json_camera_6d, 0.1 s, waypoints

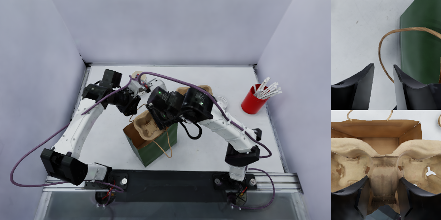R -10 31 712, -37 -2 93, 79 -53 30, 42. L -144 -5 858, 52 12 84, 59 66 -46, 34. Camera 965, -1 -52 -86
{"right": {"position": [-0.010, 0.031, 0.712], "rotation": [-0.491, -0.846, -0.209, 0.790, -0.533, 0.302], "gripper": 0.042}, "left": {"position": [-0.144, -0.005, 0.858], "rotation": [0.617, -0.738, -0.273, 0.590, 0.664, -0.460], "gripper": 0.034}}

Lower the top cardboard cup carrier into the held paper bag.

{"right": {"position": [-0.010, 0.029, 0.709], "rotation": [-0.488, -0.845, -0.218, 0.788, -0.534, 0.307], "gripper": 0.031}, "left": {"position": [-0.129, 0.001, 0.908], "rotation": [0.617, -0.735, -0.280, 0.609, 0.672, -0.422], "gripper": 0.035}}
